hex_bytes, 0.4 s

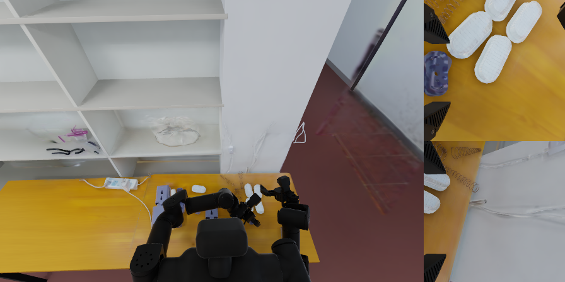R 329 1032 612, -27 55 79, 94 -1 33, 108. L 223 1141 448, 34 91 25, 58 1 -82, 85. Camera 1170, -1 73 68, 100 1 0

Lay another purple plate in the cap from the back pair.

80080080080080080000080F7F97ED7FC80480A941
